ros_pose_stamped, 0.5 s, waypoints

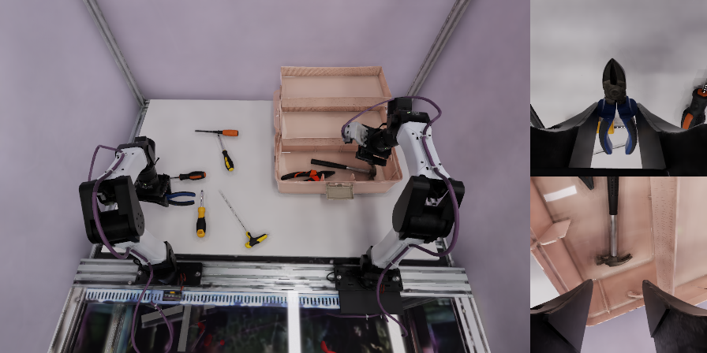R 364 -329 167, 33 28 -90, 94 -18 29, 58. L 236 353 67, -6 15 -99, 100 3 -5, 42. Camera -205 -8 944, 52 2 -85, 3 -100 -1
right_pose: {position: {x: 0.3645, y: -0.3289, z: 0.1670}, orientation: {x: 0.734, y: 0.642, z: 0.223, w: 0.005}}
right_gripper: {position: 0.0578}
left_pose: {position: {x: 0.2361, y: 0.3530, z: 0.0673}, orientation: {x: -0.697, y: -0.713, z: -0.034, w: 0.074}}
left_gripper: {position: 0.0420}

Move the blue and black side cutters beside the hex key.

right_pose: {position: {x: 0.3645, y: -0.3289, z: 0.1671}, orientation: {x: 0.733, y: 0.642, z: 0.223, w: 0.005}}
right_gripper: {position: 0.0579}
left_pose: {position: {x: 0.2433, y: 0.3518, z: 0.0859}, orientation: {x: -0.697, y: -0.713, z: -0.054, w: 0.061}}
left_gripper: {position: 0.0000}
